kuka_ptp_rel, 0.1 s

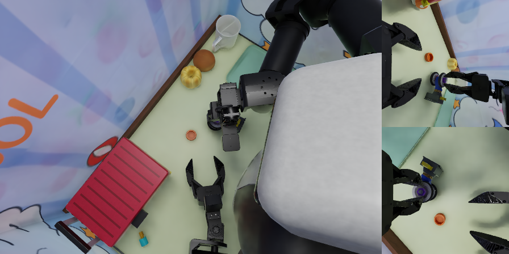R joints -61 -48 110 -142 43 61 82, 231 -133 79, 3 -4 -100, 77 64 0, 29. L joints 30 50 -46 -119 9 -7 13, 195 16 66, 62 -69 -37, -74 -67 -1, 76. Camera 200 85 871, 12 -17 -98, -82 -58 0

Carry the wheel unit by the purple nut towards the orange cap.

R: GRIP(27.8)
L: GRIP(76.3)
